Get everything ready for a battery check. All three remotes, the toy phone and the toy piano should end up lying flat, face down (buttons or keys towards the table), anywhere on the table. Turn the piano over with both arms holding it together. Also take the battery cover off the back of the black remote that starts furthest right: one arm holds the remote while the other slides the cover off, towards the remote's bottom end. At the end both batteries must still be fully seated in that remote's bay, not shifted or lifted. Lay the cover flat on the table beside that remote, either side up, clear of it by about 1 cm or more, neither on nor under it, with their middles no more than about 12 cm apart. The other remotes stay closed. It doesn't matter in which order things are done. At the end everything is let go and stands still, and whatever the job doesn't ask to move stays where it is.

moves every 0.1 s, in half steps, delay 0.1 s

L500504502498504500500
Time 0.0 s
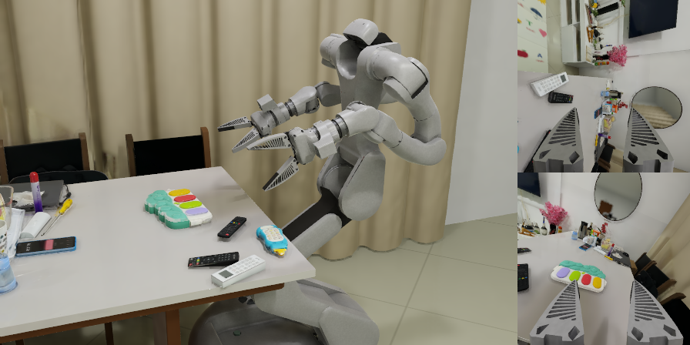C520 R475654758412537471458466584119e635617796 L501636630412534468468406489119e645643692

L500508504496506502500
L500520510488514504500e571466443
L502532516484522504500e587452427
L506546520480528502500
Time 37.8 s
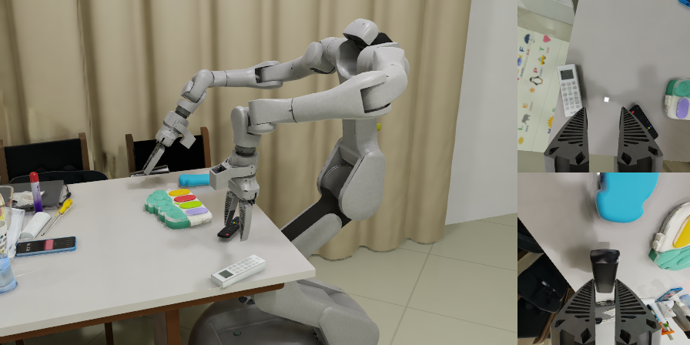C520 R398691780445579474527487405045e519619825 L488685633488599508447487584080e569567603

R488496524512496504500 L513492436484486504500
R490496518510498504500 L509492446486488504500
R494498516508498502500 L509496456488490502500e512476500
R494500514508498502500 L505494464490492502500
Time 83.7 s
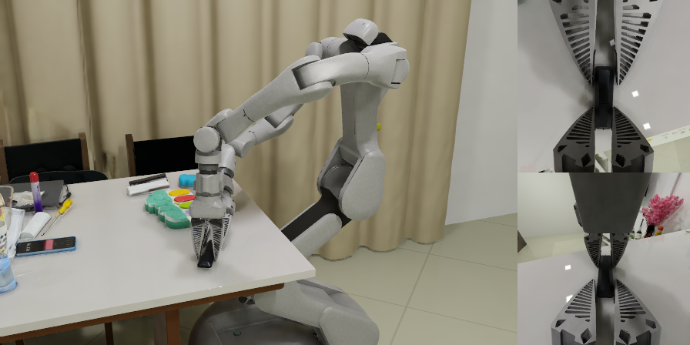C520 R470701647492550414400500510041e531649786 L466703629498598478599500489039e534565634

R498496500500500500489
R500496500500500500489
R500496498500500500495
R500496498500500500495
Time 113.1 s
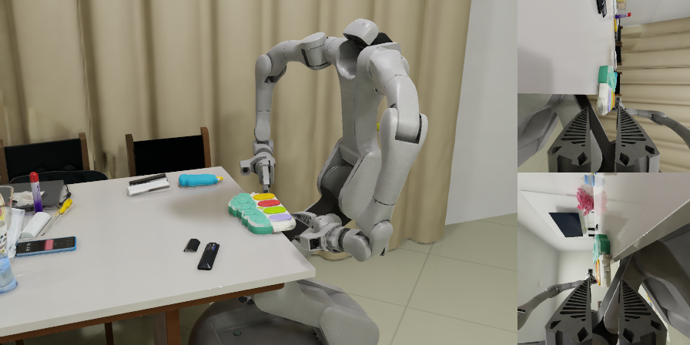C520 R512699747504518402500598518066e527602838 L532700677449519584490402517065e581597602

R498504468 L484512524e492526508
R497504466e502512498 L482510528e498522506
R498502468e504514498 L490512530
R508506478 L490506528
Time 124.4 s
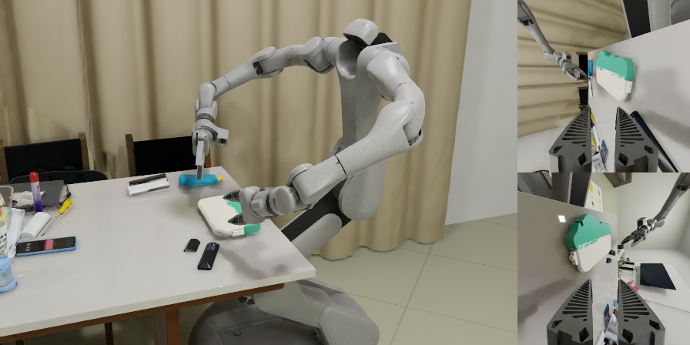C520 R453676735496541409504409459060e521607834 L482675656448541575519591463060e586587599

hold
hold
hold
hold
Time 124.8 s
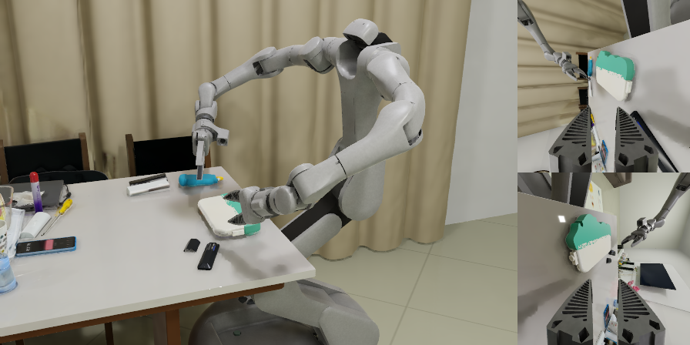C520 R453675735497541409504409459060e521607834 L482675656448542575519591463060e586587599

hold
hold
hold
hold
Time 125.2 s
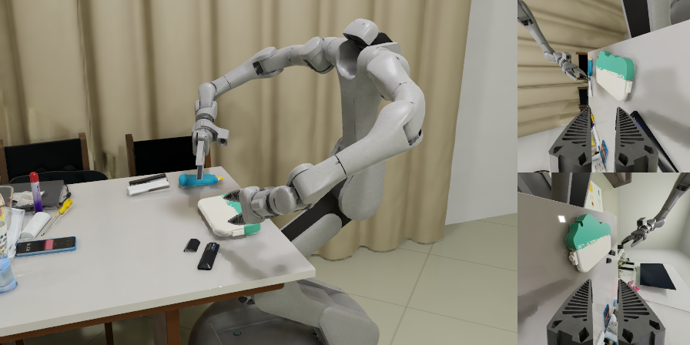C520 R453675735497541409504409459060e521607834 L482675656448542575519591463060e586587599

done
